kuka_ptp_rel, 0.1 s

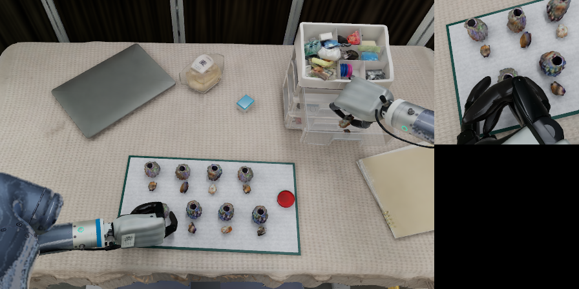R joints 58 -70 -28 -54 -92 63 15, 491 -325 140, -3 2 -100, 64 77 0, 15, tips -14 99 108, -30 118 132, -30 80 81, -46 82 72, -61 84 62. L joints -59 -115 72 -55 68 109 60, 296 124 38, 57 -11 -82, -28 -96 -7, 52, tips 24 92 119, 42 137 132, 35 83 75, 52 79 71, 66 78 58. Camera 9 -4 871, 49 -1 -87, 0 -100 1

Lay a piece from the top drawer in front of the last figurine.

R: PTP_REL {A1 -0.01, A2 0.00, A3 0.00, A4 0.07, A5 -0.01, A6 0.01, A7 0.02}
R: GRIP(5.1)
L: PTP_REL {A1 -2.31, A2 2.83, A3 -1.91, A4 -5.57, A5 3.05, A6 0.49, A7 2.55}
L: GRIP(58.6)
